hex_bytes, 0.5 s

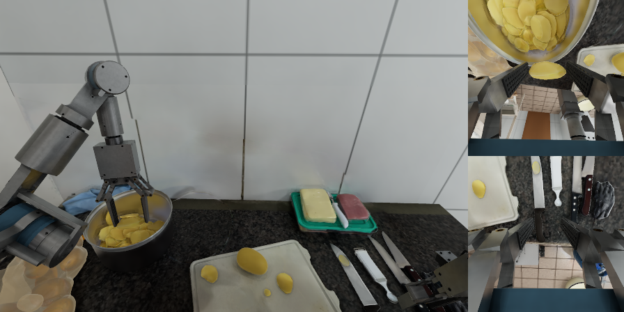R 388 501 253, 0 97 26, 100 -1 2, 52. L -271 444 427, 4 98 -19, 99 0 17, 70. Base. Camera 641, 0 50 87, 100 0 0

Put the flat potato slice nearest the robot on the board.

8008008008008008006C16B19D46CE80080381C70D8018017FE
